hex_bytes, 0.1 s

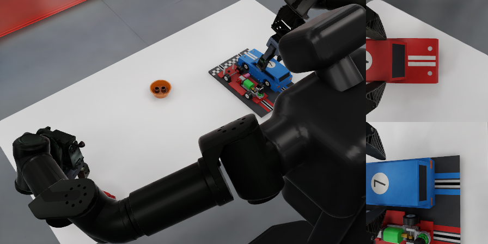R 297 1114 1138, -13 98 17, -79 0 -62, 78. L -314 1107 623, 0 100 -1, 41 0 91, 64. Camera 1170, -1 78 62, 100 1 0

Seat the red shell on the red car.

8068087FA8008008002A27FE7FA7DE800800800751
